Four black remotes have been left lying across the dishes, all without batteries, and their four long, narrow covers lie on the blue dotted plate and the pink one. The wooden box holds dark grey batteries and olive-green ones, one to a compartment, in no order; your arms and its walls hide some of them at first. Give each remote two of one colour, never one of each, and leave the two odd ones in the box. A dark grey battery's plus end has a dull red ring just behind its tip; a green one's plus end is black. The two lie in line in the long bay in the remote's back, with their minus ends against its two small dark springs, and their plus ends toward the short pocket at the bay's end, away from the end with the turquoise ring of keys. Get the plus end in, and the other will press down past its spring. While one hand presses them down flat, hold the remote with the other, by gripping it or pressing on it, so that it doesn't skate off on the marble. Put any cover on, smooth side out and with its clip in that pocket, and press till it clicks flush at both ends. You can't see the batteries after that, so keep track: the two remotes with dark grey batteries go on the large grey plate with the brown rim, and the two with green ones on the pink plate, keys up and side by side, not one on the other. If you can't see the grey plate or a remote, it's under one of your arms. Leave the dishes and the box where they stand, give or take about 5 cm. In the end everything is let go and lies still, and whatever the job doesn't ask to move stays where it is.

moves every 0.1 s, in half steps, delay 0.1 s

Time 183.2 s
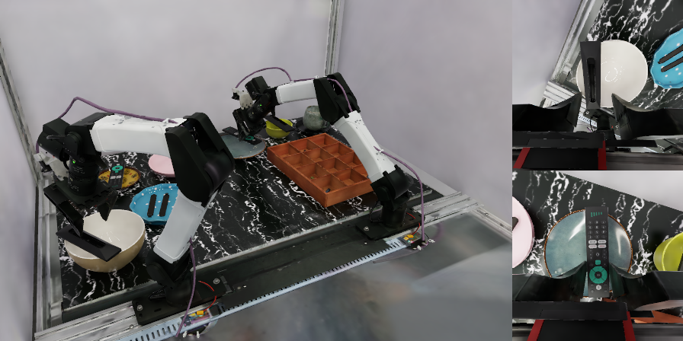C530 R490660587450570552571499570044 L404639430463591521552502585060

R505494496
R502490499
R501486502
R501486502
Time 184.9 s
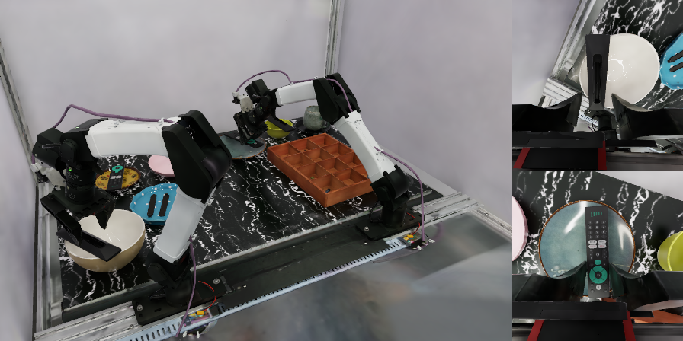C530 R491663586452572550571499570044 L405644426467593517550502586060

R498510507504500505490 L482518507505502509500
R498512507504502505490 L481512508506502511500
R498514507504502505490 L481510508506500511500
R498514507504502505490 L481508508505500509500
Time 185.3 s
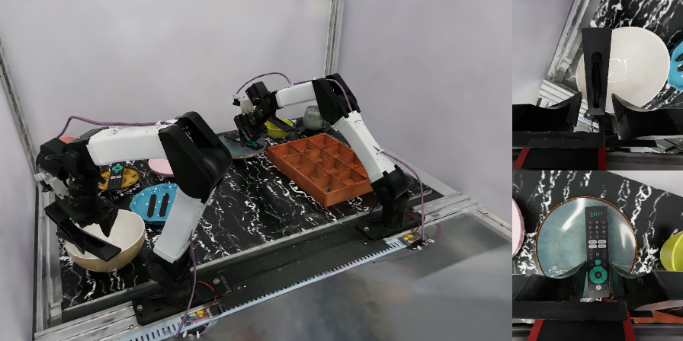C530 R491665586452571551571499570044 L405649426467593517551502586060

R498512507 L481508508505500509500
R496506508 L481506508505500509500
R496504508 L485506507505500506500
R498504507 L487502506505500506500
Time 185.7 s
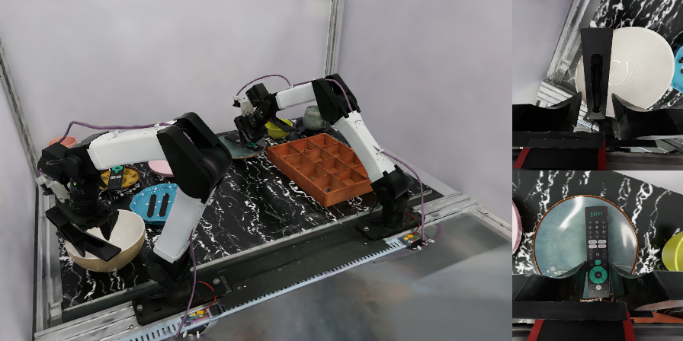C530 R491666586451571551571498570044 L405651426466593517551502586060

R498504507 L487498506505500506500
R498504507 L487496506505500506500
R499504506 L487494506505500506500
R501504504 L487494506505500506500
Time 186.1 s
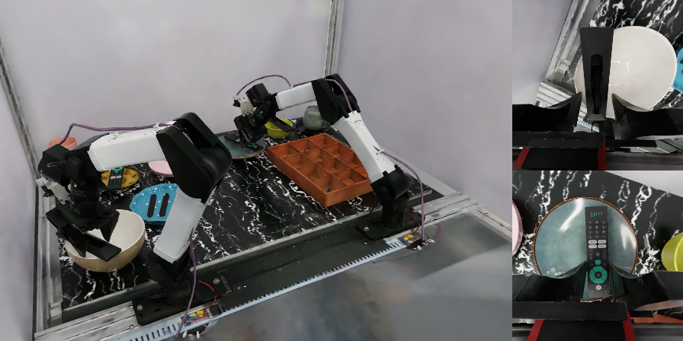C530 R491666586451570552571498570044 L404651426466592517551502586060

R501506502 L489494506504500505500
R503504500 L494496505
L495496504
L497498503
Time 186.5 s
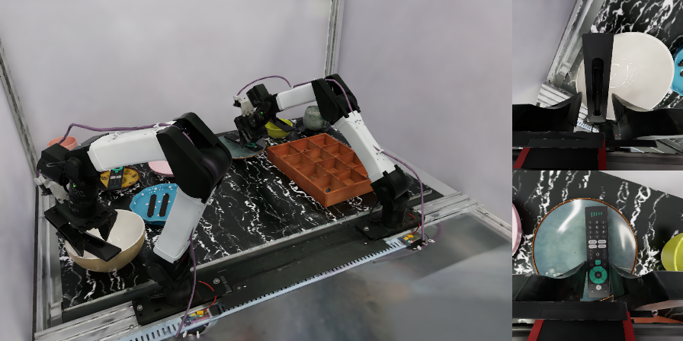C530 R491666587451569552572498570044 L403650427464591519551502586060

hold
hold
hold
hold
R500500500 L500498500500500500468
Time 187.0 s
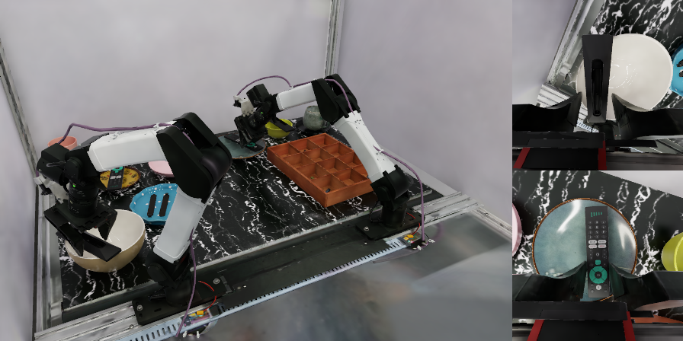C530 R491666587451569552572499570044 L403650427464591519551502586060

R500498500 L500498500500500500468
R500498500500500500514 L500498500500500500477
R500498500500500500511 L500498500500500500485
R500498500500500500509 L500498500500500500485
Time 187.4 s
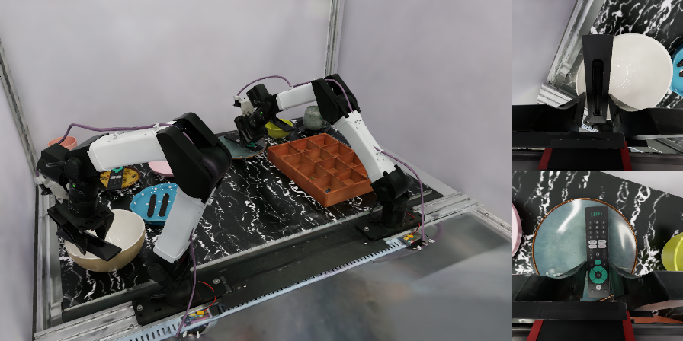C530 R491666587450569553572499570055 L403650427464591519551502586044

L500498500500500500485
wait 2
R508482491 L498484501
R515466483 L497470503
R521450475 L494442502
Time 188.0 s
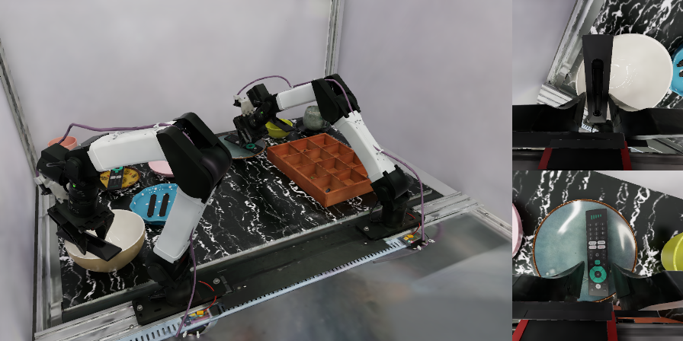C530 R491665587450569553572499570054 L403650427464591519551502586044

R524440473 L493418503
R526446471 L521424519499508498490
R526462471495498497500 L551442534499518496490
R526484471492500493500 L569470537497520493490
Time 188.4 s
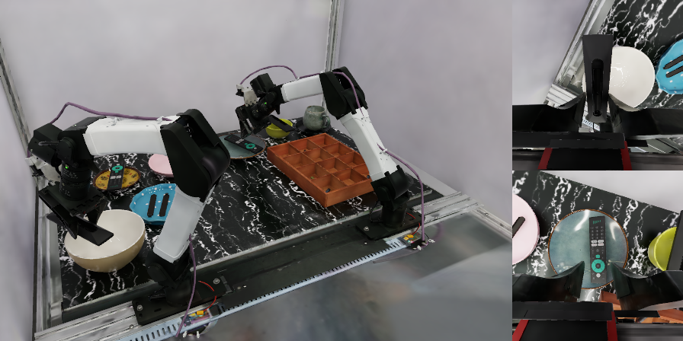C530 R493651584448565555572498569054 L403638431464590522556502583044

R549500465489492486468 L581484543497522493490
R568506457488484482468 L575486545499520498490
R589504451487478477477 L576490549498522501490
R569500462489480483500 L555496533498512501490
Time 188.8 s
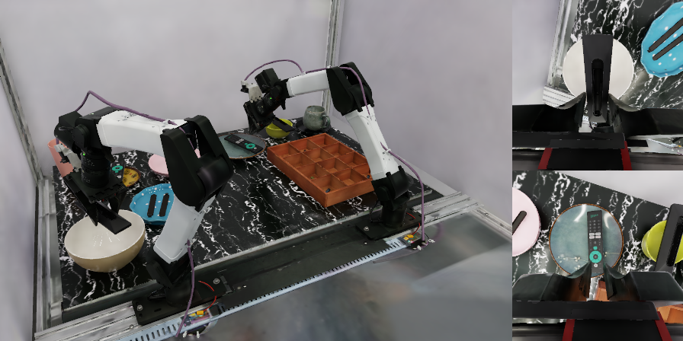C530 R502650581451570552571497570022 L413636439469591528568501573044

R565496460489476483500 L555502530497510500490
R565504453488470482500 L559510532496512498490
R579514441484466477500 L571512540494518499490
R562516447486472480500 L560512529496512498490
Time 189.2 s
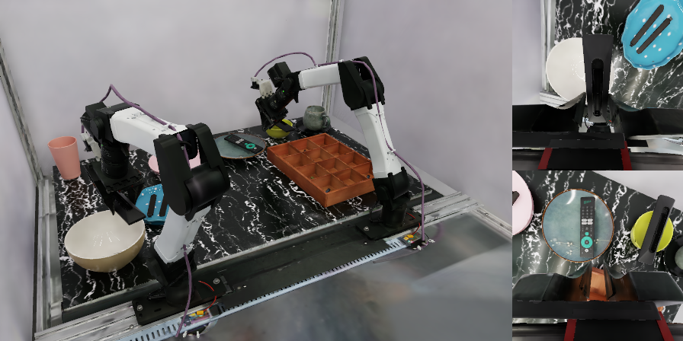C530 R512646578451573548565494576022 L422636447473591532578501563044

R565514450488472482500 L554512526497510500490
R568516447488470482500 L555514530496510501490
R580520440484466480500 L564514541496516501490
R562520450486472483500 L551512534497512500490
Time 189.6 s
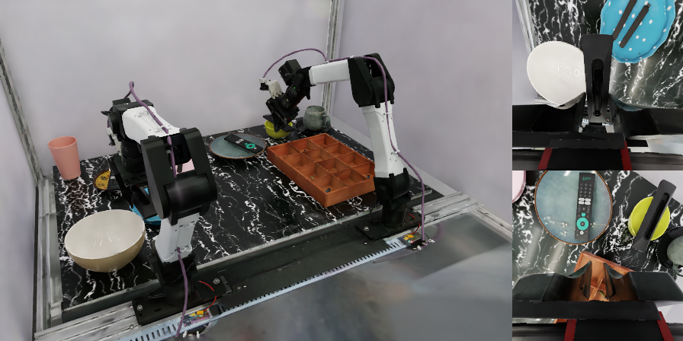C530 R523645574453578542557491581022 L433637454478591535586501552044

R565518450486470483500 L543514537498508501490
R566522444485468481500 L544510544500510503490
R579526436481466480500 L558508559501518504490
R563524444482472484500 L545504549503514503490
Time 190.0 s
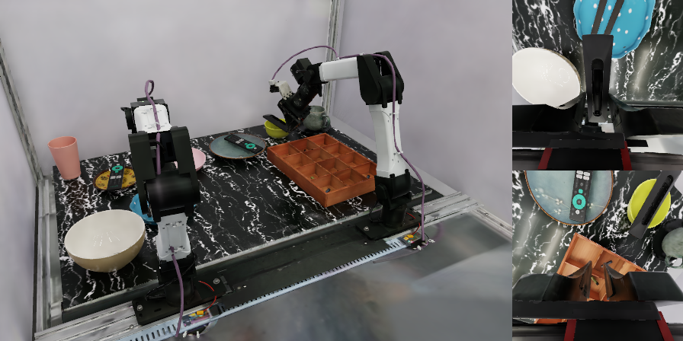C530 R536644570456582536548488587022 L443640460485593534592501539044

R566522444483472485500 L538498554505512506490
R566524441482468484500 L540490562511512507490
R578526434481466482500 L552490574511518507490
R560524444483470485500 L545490562509514505490
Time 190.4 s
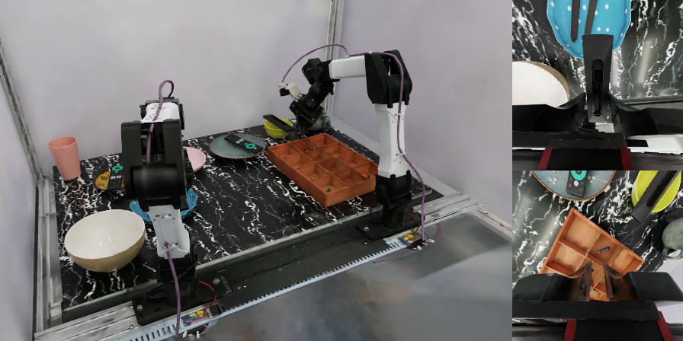C530 R547644566459586530540487591022 L452641466489593535596502527044

R563522441480470485500 L542492561508512504490
R563522438480468485500 L544490564509514505490
R575524431479466484500 L558490574511520504490
R560524438479472486500 L548492562510516502490
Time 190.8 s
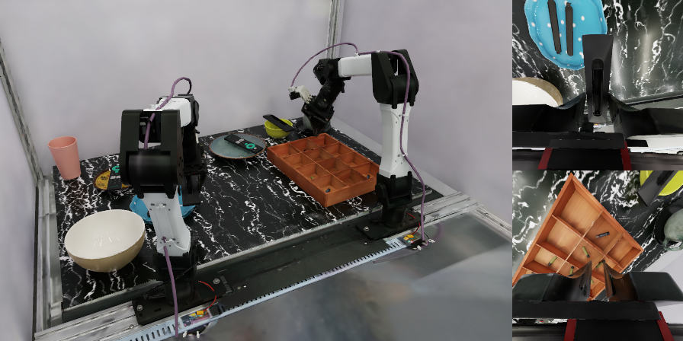C530 R556644562462589525531486594022 L459642473492593536598502518044

R562520437479470486500 L548492562510516502490
R562520437479468486500 L552490564510518502490
R575522431477466485500 L568492574510524502490
R560522438477472488500 L555492561510520502490
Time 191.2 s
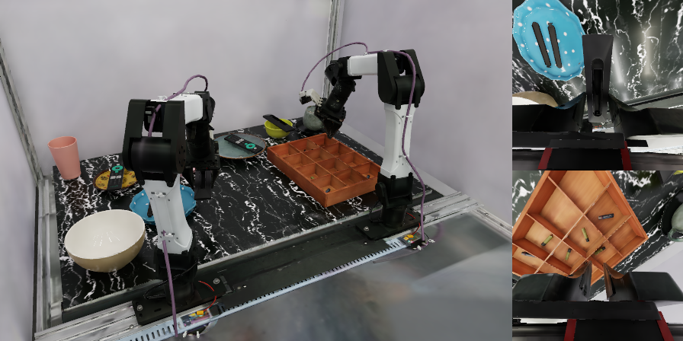C530 R567644558467592520521487597022 L467642481496593537600502508044

R562524440477472488500 L554492560508522501490
R562528437477470485500 L556490560508524501490
R575534431476468483500 L571490571508530501490
R563530438479474486500 L559494557508524501490
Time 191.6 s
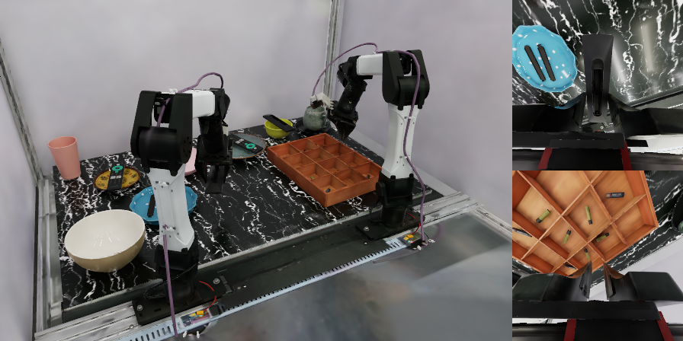C530 R577645554471595514511489599022 L475643489499593538600502496044

R542552448479472486500 L557504554507526499490
R522578454479472486500 L557510554507526499490
R514602457477470485500 L569516565507532499490
R509582470481478490500 L561540556507536499490
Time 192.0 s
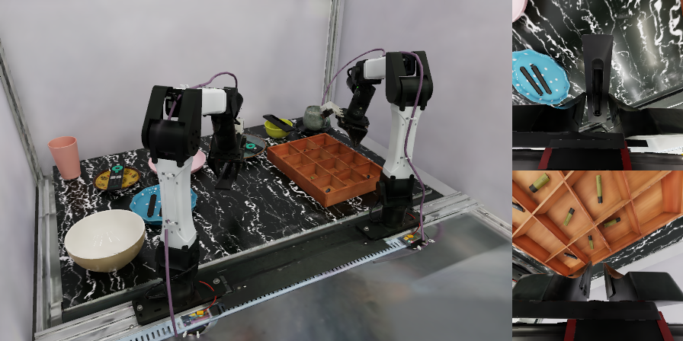C530 R585653549477597507501493600022 L484647497505593537598502482044

R502556483485482494500 L544560539507536499490
R496536488487488497500 L526574523509536498490
R495532484486490499500 L516560513507528499490
R495532478483492498500 L513562510504524499490
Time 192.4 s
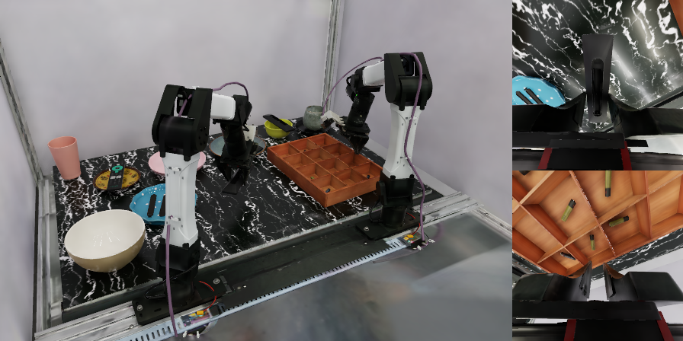C530 R585655550478597509498491600022 L487656499510593536595502469044

R494532474482492500500 L511554514507522499490
R494530474482494500500 L510556510507520499490
R494520477484494500500 L508554504504518499490
R495508484490496500500 L508538504504512499490
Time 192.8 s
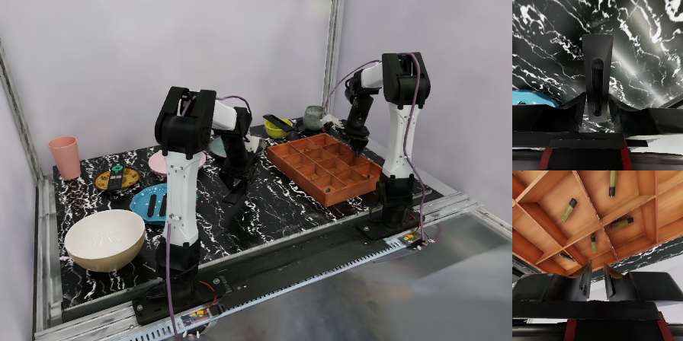C530 R585658549479598503496496600022 L488663499514592536592502460044

R496500488494498502500 L508528507504508499490
R497498493 L508524507504506499490
R497498497 L505528503
L504530499
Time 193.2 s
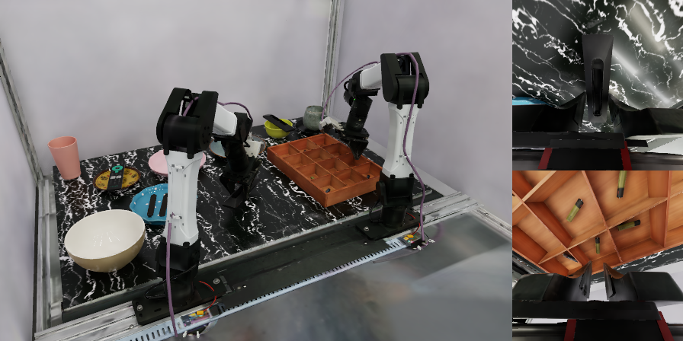C530 R585659547479598500494499600022 L489666501516591537590502457044

L502530496
R497498503 L503528497
L503528497
L503526497
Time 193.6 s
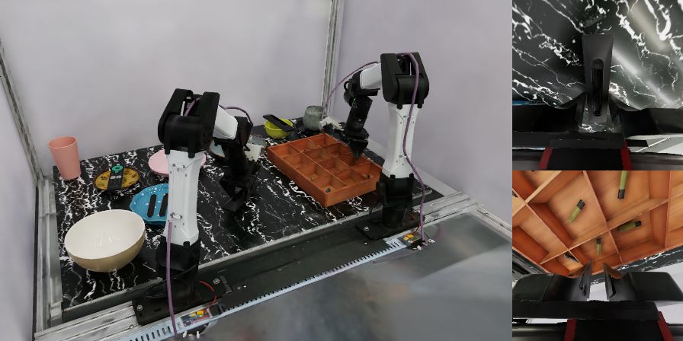C530 R584659547479598500494499600022 L489669501516592537590502457044

L503520497
R503498503 L503514497
R503498503 L503510497
L502510496
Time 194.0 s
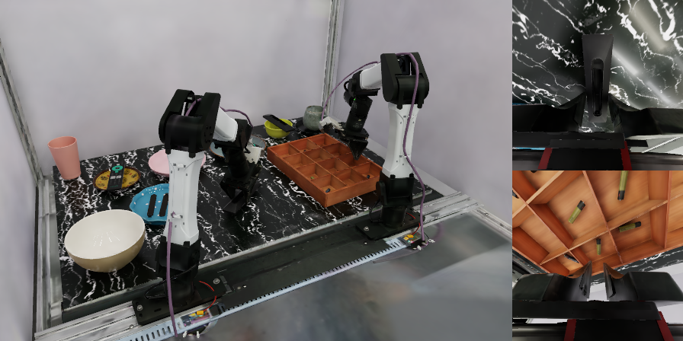C530 R584659547478598500494499600022 L489670501516591537590502457044

R503498503 L503510495
L503510495
L502506496
hold
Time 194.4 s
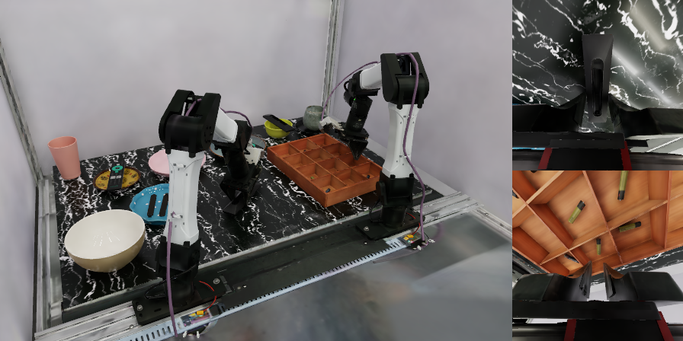C530 R584659547478598500494499600022 L489672500516592537590502457044

hold
hold
hold
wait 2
R501522504 L500500500500500500519
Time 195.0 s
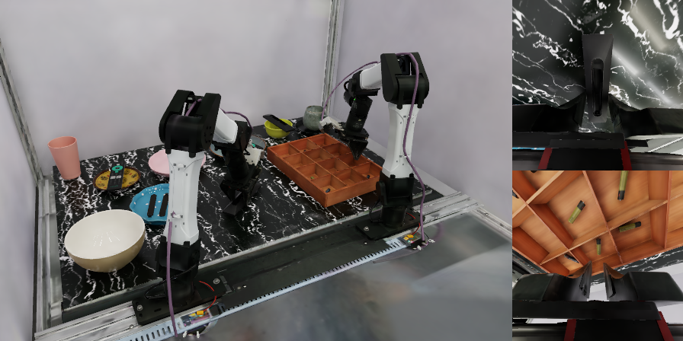C530 R584659547478598500494499600022 L489672500516592537590502457044

R502546506502496499500 L500500500500500500519
R503558503 L500500500500500500517
R503566500
R501558502
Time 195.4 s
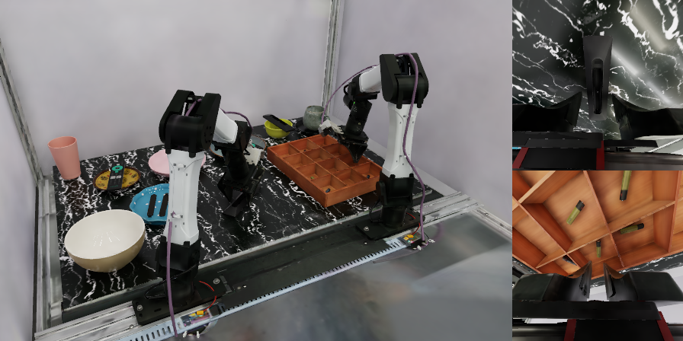C530 R584665546478598499493500600022 L489672500516591537590502457062

R501548504
R501540504
R501536502
R503534495496500498500 L500486500
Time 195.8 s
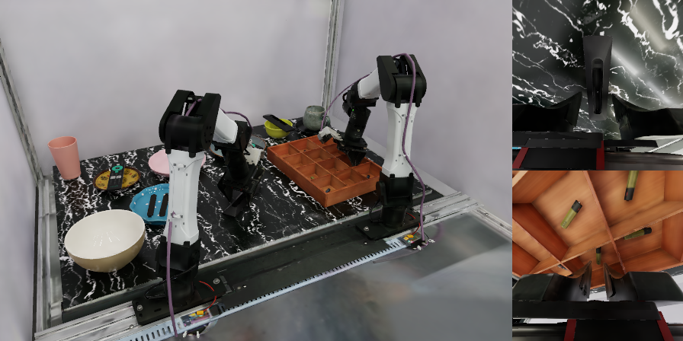C530 R584669547478598500493498600022 L489672500516591537590502457062

R504532489493500498500 L500472503
R504528486493500498500 L501444504
R504522486 L503414507
R504518489 L485396504507504497500
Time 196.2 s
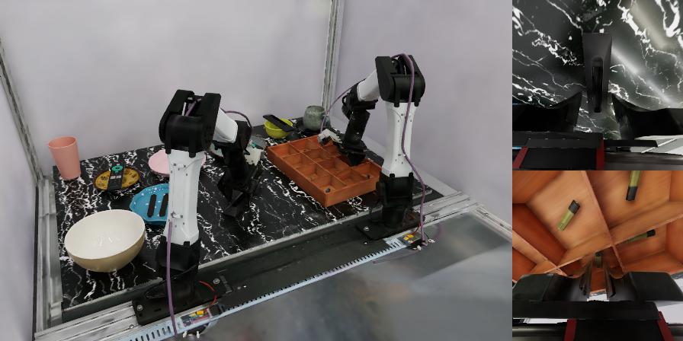C530 R584671547478598499493500600022 L489670500515592535590502457062

R504516492 L464390491512508493500
R504516492 L455404477512508493500
R502516490 L435430468514510491500
R504514492 L426466457511514491500
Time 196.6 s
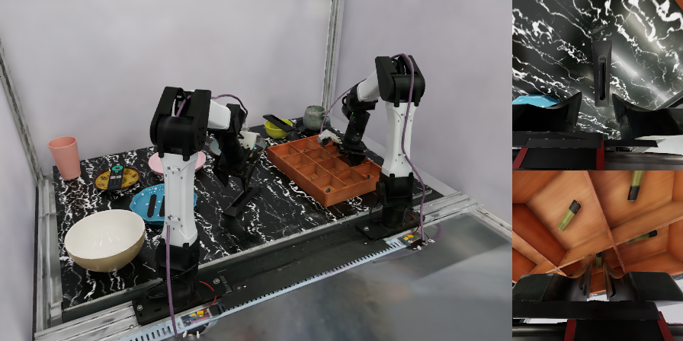C530 R584671547478598498492500600022 L484656501520588543589502455062

R503510495 L419490447510518490500
R502508496 L418488459517520489500
R502508496 L423476472526522487500
R502506496 L428470478530524486500
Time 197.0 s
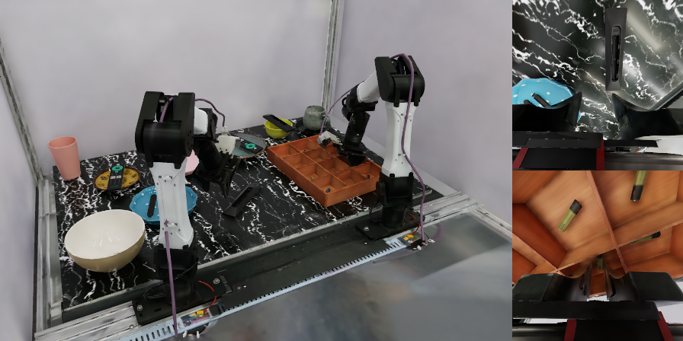C530 R584672546478598498492500600022 L467658491527586543587498450062

R503506495 L430470480530526486500
R503506495 L431474479527526486500
R502506496 L439478475526526487500
R502506496 L461480480522524490500
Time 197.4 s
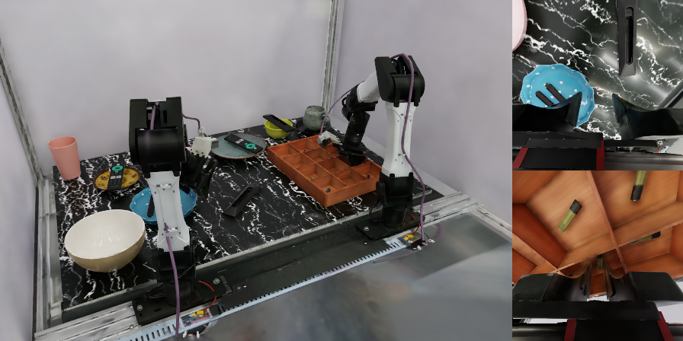C530 R584672546478598498492500600022 L455656488533581549584499445062

R502506496 L472482479518524491500
R502506496 L482484478515522490500
R503506495 L481488477512518490500
R502506496 L483490475510514490500
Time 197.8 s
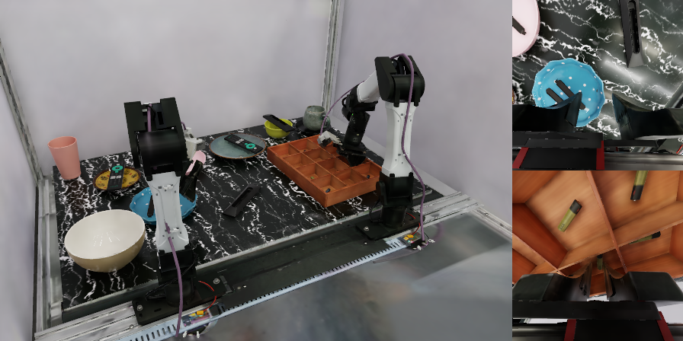C530 R584672546478598498492500600022 L448656486539576553580501439062

R502506496 L493492475507514489500
R502506496 L498494478505512491500
R502506496 L501496479502510490500
R502506496 L501498479501508489500
